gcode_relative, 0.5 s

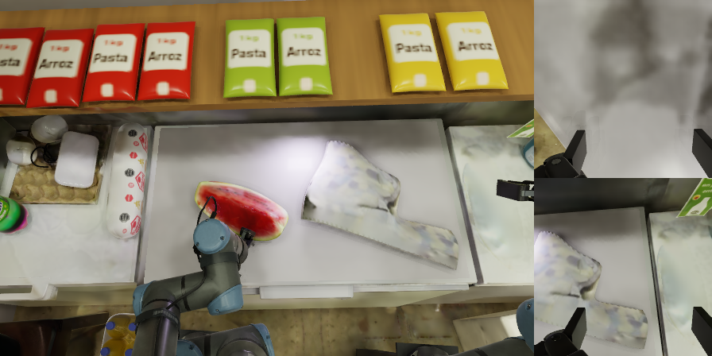R 371 -364 429, 50 1 -87, 0 -100 -1, 88. L 275 198 32, 3 -15 -99, 94 -34 8, 87. Camera 78 93 1122, 38 5 -92, 6 -100 -3

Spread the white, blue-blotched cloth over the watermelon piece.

T2 G91 G1 X-6.8 Y-10.1 Z20.7 A0.2 B-0.3 C0.8 S86.4
